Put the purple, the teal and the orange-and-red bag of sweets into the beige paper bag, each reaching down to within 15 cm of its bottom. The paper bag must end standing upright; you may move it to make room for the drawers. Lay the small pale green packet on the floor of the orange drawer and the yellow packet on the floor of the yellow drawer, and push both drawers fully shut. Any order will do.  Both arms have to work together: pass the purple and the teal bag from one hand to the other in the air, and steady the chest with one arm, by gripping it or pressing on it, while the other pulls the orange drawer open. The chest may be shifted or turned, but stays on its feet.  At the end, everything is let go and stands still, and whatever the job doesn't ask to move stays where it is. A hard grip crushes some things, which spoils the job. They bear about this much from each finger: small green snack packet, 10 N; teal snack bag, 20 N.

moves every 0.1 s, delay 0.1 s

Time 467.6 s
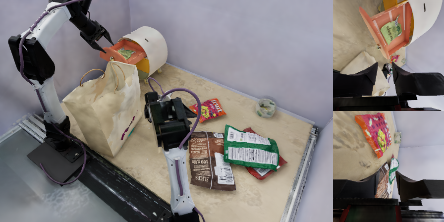C548 R528689411584530545537408492051 L430638469538582543575446538042

L485491498554540513500
L490491505556540514500
L497495514556537516500
L502497520555535517500
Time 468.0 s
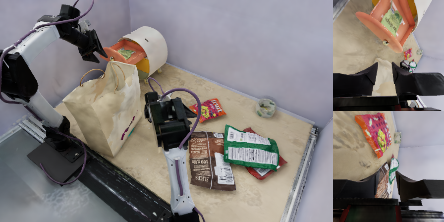C548 R528689411584530545537408492051 L427646461547570553586451488042

L505500527555531518500
L509501531555530519500
L511496531552526517500
L512488530549524514500
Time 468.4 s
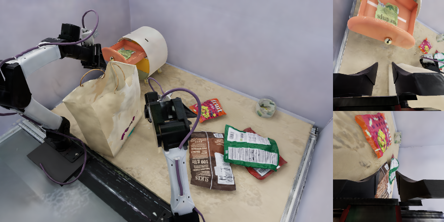C548 R528689411584530545537408492051 L427659462552561560584477451042

L510474527540517508500
L507464524532511503500
L507458519525506499500
L506461515520504497500
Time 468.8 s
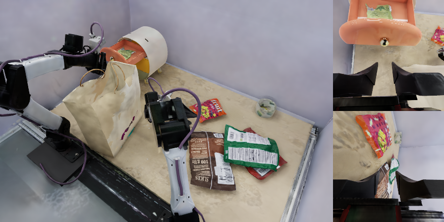C548 R528689411584530545538408492051 L428662465555553565578496437042

L505466511516503497500
L505469509514502497500
L504473507512502497500
L503479506509501497500
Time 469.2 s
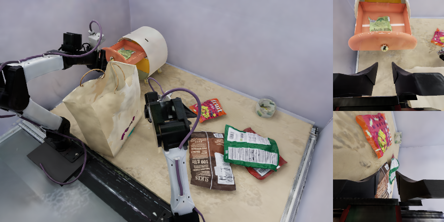C548 R528689411584530545538408492051 L429656467557547568577501436042

L502487505506501498500
L501495504
L500499502
hold
